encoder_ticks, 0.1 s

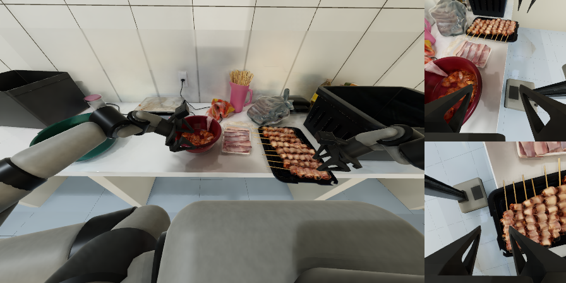R joints 60 72 94 -137 26 30 -97, 323 -345 163, 11 36 -93, 95 -31 -1, 53. L joints 51 97 81 -138 73 26 -57, 402 140 212, 14 -78 -61, -99 -17 -1, 89. Torso joints 705. Base. Camera 64 62 539, 70 -1 -71, 0 -100 1
2725,2872,3119,493,2348,2389,944,53,2629,3152,2975,482,2882,2347,1394,89,705,0,0,2048

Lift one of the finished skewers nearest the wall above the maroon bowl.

2726,2872,3119,493,2348,2389,944,54,2629,3152,2975,482,2882,2347,1395,89,705,10,1,2048
